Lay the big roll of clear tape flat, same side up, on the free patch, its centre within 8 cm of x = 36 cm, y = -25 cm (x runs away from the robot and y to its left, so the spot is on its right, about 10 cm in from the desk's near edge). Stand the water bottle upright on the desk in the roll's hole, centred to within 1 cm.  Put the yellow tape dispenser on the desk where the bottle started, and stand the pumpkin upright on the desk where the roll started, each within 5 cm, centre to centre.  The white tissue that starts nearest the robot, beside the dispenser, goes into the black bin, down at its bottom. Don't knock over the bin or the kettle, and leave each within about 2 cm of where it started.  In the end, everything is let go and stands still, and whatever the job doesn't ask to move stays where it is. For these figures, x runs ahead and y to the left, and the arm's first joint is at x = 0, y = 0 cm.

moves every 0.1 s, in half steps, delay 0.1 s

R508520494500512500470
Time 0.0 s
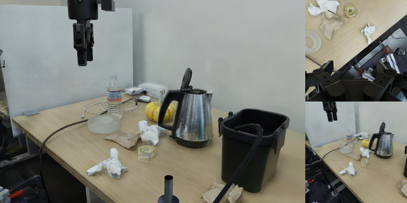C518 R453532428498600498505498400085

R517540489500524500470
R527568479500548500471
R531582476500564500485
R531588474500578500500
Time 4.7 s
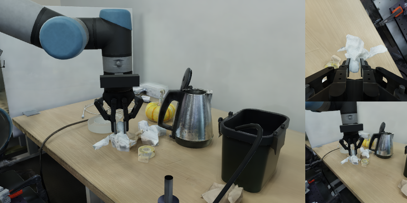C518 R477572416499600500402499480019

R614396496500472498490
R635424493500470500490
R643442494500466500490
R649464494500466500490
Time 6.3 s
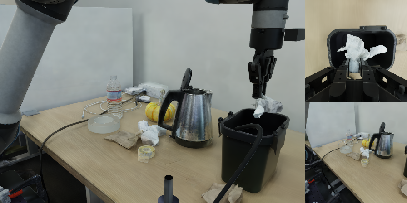C518 R567548413500600500433500425019

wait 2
R498522500
R496544500
R494582500
R494604500
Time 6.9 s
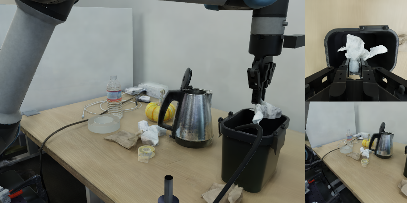C518 R566554413499600500433500425019

R496624500
R498628500500498500490
R498626500
R498622500
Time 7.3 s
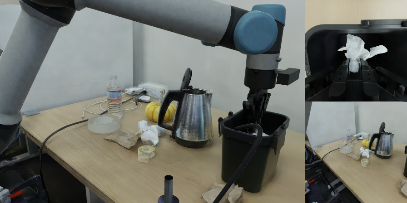C518 R566575413500600500434500425019

R498594500
R500570500
R500534500
R498516500
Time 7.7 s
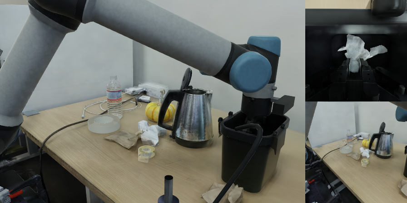C518 R566591413500600500434500425019

hold
hold
hold
hold
R500500500500500500533
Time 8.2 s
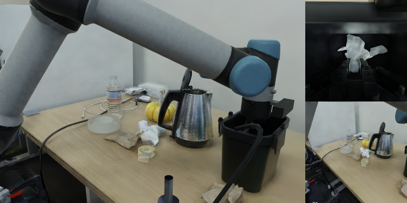C518 R566592413499600500434500425019

R500498500500500500533
R500476500500500500533
R500452500500500500525
R502406500500500498513
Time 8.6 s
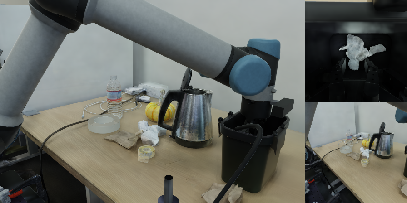C518 R565590413499600500434499425044

R502374500
R500348500
R496342500
R464360504
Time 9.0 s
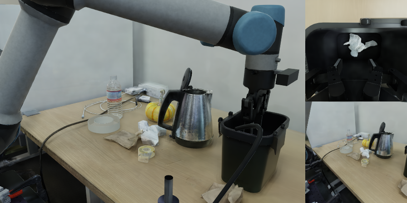C518 R565569413499600500434499425052

R434382506
R389428510
R365458511500498500500
R347488522500496500500
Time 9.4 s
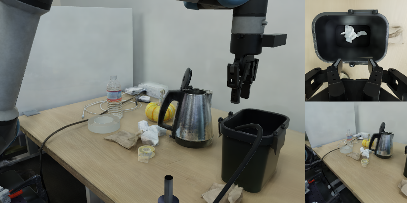C518 R551551414499600500434500425052

R348496528500494498500
R351508544500494498500
R357512554500494498500
R364520571500492500500
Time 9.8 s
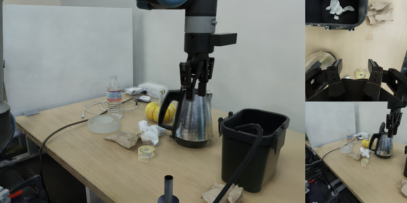C518 R524552419500600500437500423052

R370526579500492500500
R375532587500492500500
R379534594500492498500
R383536598500492498500
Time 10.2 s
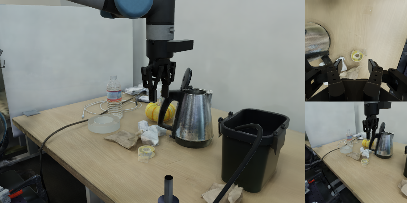C518 R503556432499600500440499420052

R385536598500492498500
R387538598500492500500
R387538598500492500500
R387540598500492500500
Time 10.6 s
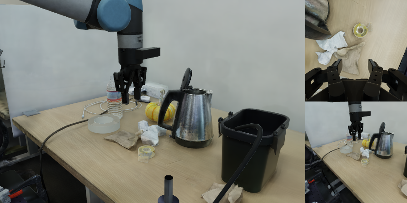C518 R479564452500600500445500417052

R387544596500492500500
R391558594500492500500
R393570590500494500500
R408584579
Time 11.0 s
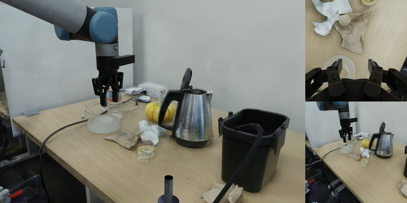C518 R461572467500600500449500414052

R418590568500496500500
R445578545
R462560530
R485530511
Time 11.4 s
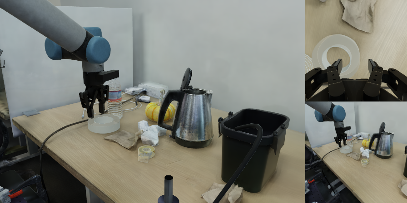C518 R445588480500600500451500413052

R494514506
hold
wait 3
R498526502
R498550502
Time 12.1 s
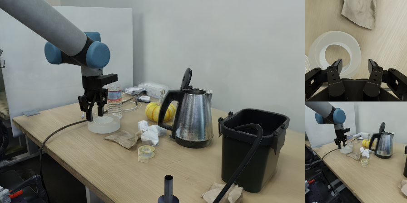C518 R444591482500600500451500413052

R498566500
R498562500
R498538500
R498516500
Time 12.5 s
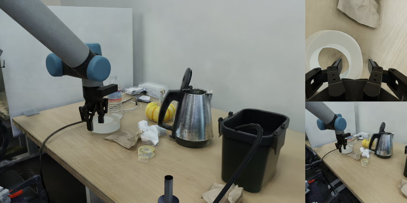C518 R444600482500600500451500413052

hold
hold
R500494500500500500460
R500490500500500500460
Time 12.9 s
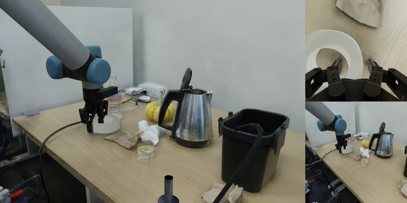C518 R444602482500600500451500413052

R500486500500500500460
R500484500500500500463
R502464498500500500473
R506446498500500498473
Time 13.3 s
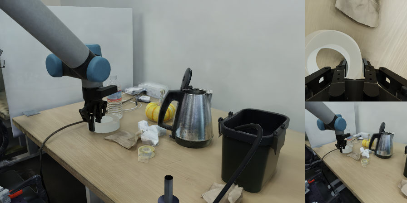C518 R443601481499600499451499413028

R519418475502500498473
R531406454
R551418413
R562444389
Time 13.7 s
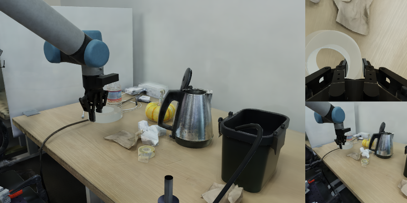C518 R447587475499600500451499413028

R571474368
R571488366
R569498364
R569498366
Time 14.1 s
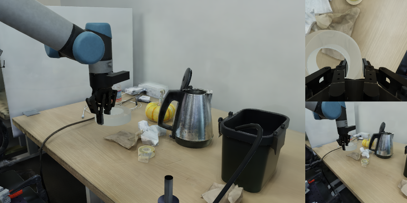C518 R459583452500600500451500413028

R569498366
R571498366
R569498364
R569498364
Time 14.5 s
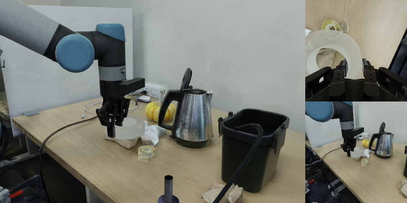C518 R472583427500600500451500413028

R567500363
R569500364
R569504364
R569508366
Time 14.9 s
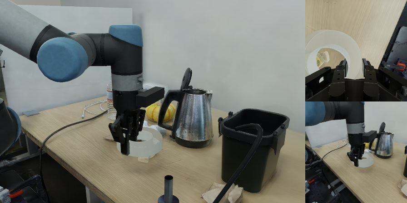C518 R484583402500600500451500413028

R560532383
R553554403
R533562442
R518556471
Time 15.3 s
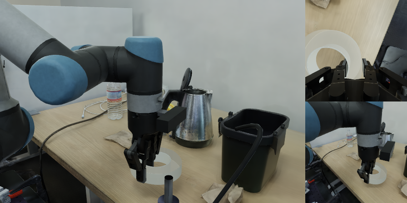C518 R494590382500600500451500413027

R502530494
R502512496
hold
hold
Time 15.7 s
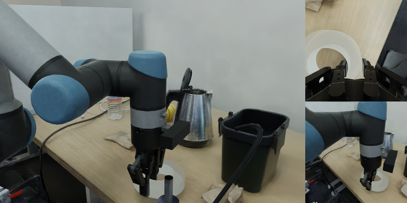C518 R495596380500600500451500413028

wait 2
R502510498
R502520500
R500528500
R500528500
R498522500
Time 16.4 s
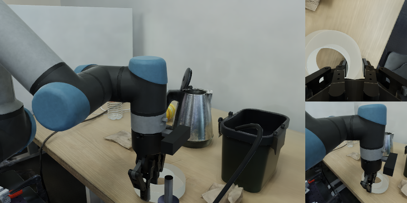C518 R496599380500600500451500413028

R498516500
R498508500
R500504500
hold
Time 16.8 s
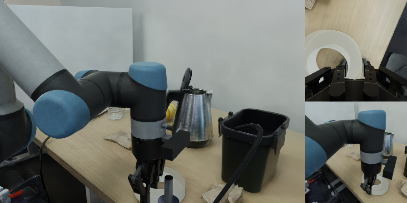C518 R496601379500600500451500413028

hold
R500502502500500500533
R500500502500500500533
R500480500500500500533
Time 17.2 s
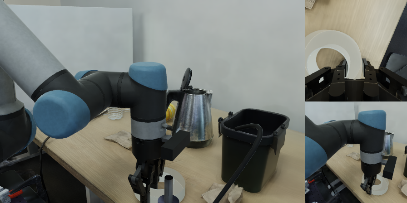C518 R496601380500600500451500413031

R498458500500500500525
R498416508500502500514
R495390518
R489380553498508500500
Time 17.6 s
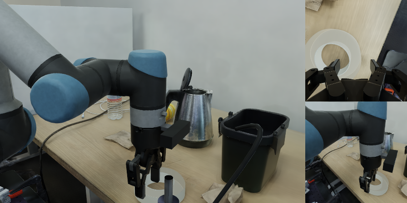C518 R495592380499600500451500413060

R480390581498512498500
R470418615500516498500
R465438624500516498500
R463456636500518500500
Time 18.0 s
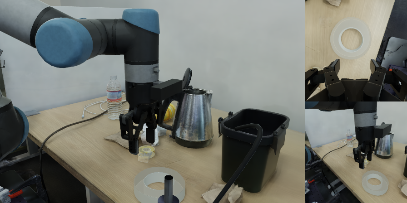C518 R491574396500600500444500417060

R463456636500520500500
R463458638500522500500
R463458638500522500500
R463460638498524500500
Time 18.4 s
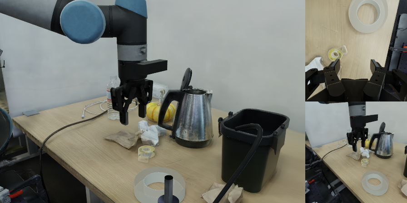C518 R484567421500600500434500425060

R463460636500524500500
R463462636500524500500
R463462636500524500500
R461466638498524500500
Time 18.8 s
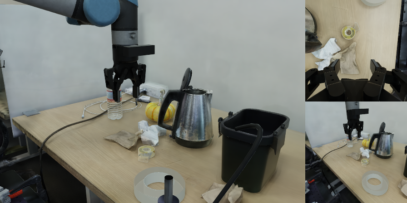C518 R477560446499600500423500436060

R460468640498524500500
R460474640500522500500
R462478640500522498500
R460484640500520500500
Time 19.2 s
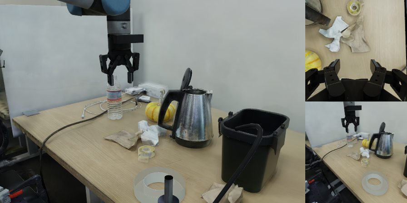C518 R470554472500600500415500448060

R460486642500520500500
R460490642500518500500
R460494642500516500500
R461500632498512500500
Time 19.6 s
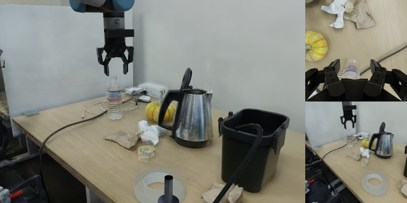C518 R463552498500600500409500459060

R463502624498510500500
R473502593498506500500
R480502567
R490502530
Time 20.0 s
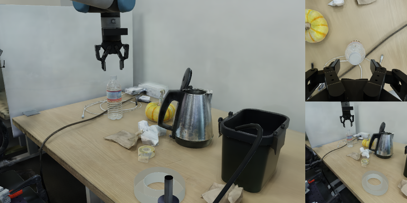C518 R457552518500600500407500464060

R495502512
hold
hold
R503518490
R507536478
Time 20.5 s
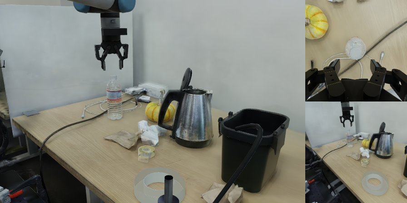C518 R457552521500600499407499464060

R507548478
R505546484
R502528494
R502512496
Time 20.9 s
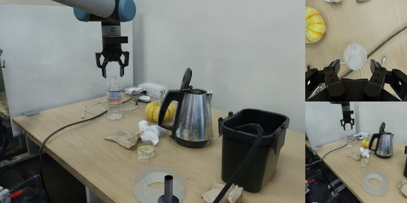C518 R457560518500600499407499464060

hold
hold
R500496498500500500460
R500490500500500500460
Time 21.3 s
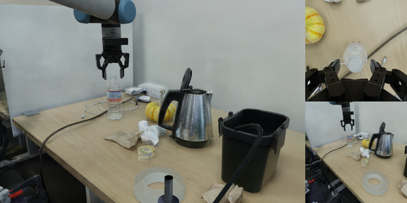C518 R458561517500600499407499464060

R500486500500500500460
R502482500502500498460
R502468498502500498469
R502452498502500498472
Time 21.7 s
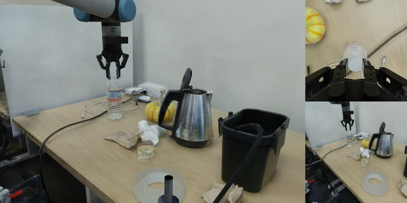C518 R458559517500600500407499464028

R507422482500502500472
R512402469500502500472
R524402433500506500490
R533418410502510498490
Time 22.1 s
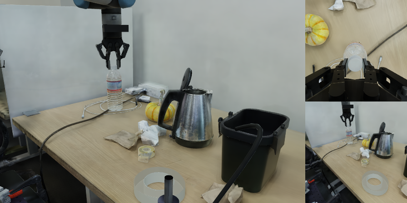C518 R459547513499600499406499465028

R543450378502516498490
R547472364502520498490
R548490354500524500490
R550492354500524498490
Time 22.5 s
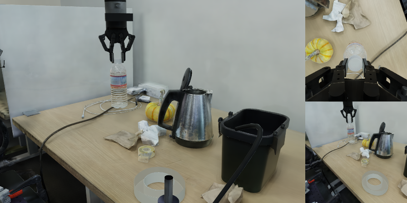C518 R467539491499600499403499475028

R548494356502526498490
R550494356502526498490
R548494356502528500490
R550494356500528500490
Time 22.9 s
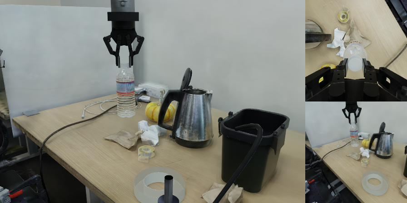C518 R476538465500600500400500492028

R548496356500528500490
R548496356500528498490
R548498356500528498490
R548496356500528498490
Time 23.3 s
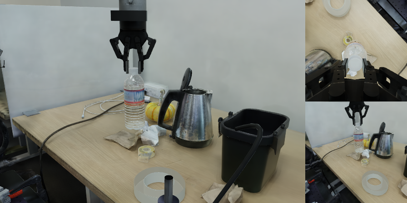C518 R485538439500600500400500510028

R548496356500524500490
R548496354500522500490
R548502356500520500490
R546508360500518500490
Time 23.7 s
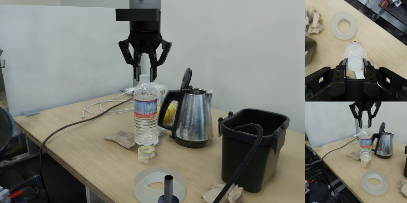C518 R493538415499600500403500523028

R536528386500512500490
R531544408
R517552449
R509548474
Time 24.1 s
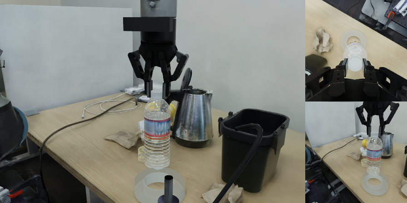C518 R501544392499600500405499532028

R500528496
R500512498
hold
hold
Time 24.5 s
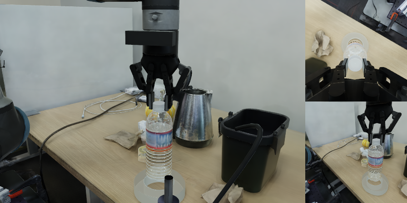C518 R502548390499600500405499532028

R500514500
R500528500
R500538500
R500538500
R500538500
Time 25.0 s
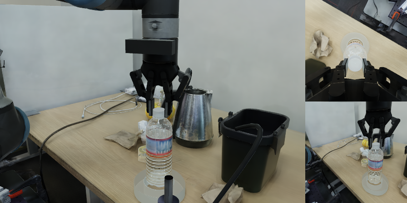C518 R502553390500600500405500532028

R500538500
R500528500
R500518500
R500508500
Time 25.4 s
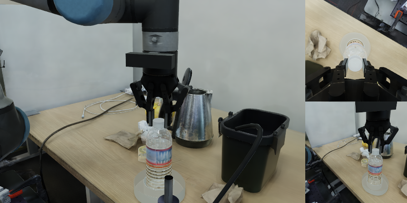C518 R502559390500600500405500532028

R500504500
R500502500
hold
R500500500500500500540
